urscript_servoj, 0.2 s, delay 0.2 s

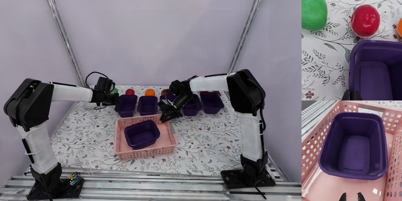R joints 33 117 87 -54 -55 -81, 259 -64 110, -39 72 -58, 89 46 -1, 12. L joints -25 106 67 -7 -4 -21, 451 203 96, 68 -23 -70, -13 -97 19, 5. Camera -225 11 638, 78 -3 -63, -5 -100 -2
servoj([0.5706, 2.0447, 1.5159, -0.9374, -0.9555, -1.4146]) # right
rq_move(222) # right
servoj([-0.4338, 1.8530, 1.1756, -0.1152, -0.0773, -0.3664]) # left
rq_move(242) # left

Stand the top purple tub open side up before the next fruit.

servoj([0.5707, 2.0359, 1.5079, -0.9406, -0.9482, -1.4101]) # right
servoj([-0.4397, 1.8592, 1.1481, -0.0919, -0.1101, -0.3780]) # left
rq_move(255) # left
